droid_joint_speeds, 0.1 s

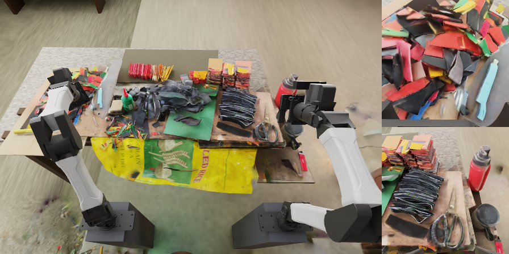R joints -1 72 72 -42 -1 0, 336 -343 219, 74 0 -68, -1 -100 -1, 74. L joints 21 127 106 -32 -7 -13, 498 549 69, 51 34 -79, 59 -81 3, 50. Camera -119 29 879, 53 0 -85, 0 -100 1

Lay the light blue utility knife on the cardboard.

[0.00, 0.00, 0.00, 0.00, 0.00, 0.00, 0.00, -0.09, 0.17, 0.17, -0.01, 0.15, 0.18, 0.33]
